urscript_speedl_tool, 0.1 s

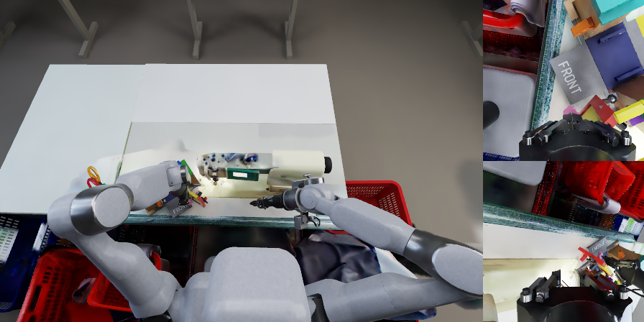R 29 963 286, -61 77 18, -78 -55 -29, 21. L -253 1087 330, 0 100 0, -16 0 99, 0. Camera 1171, -2 90 44, 100 2 0

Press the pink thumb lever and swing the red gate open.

speedl(in_tool([0.000, 0.000, 0.000, 0.00, 0.00, 0.00]), a=5) # right
rq_move(193) # right
speedl(in_tool([0.001, -0.004, 0.001, 0.00, 0.00, 0.00]), a=5) # left
rq_move(255) # left
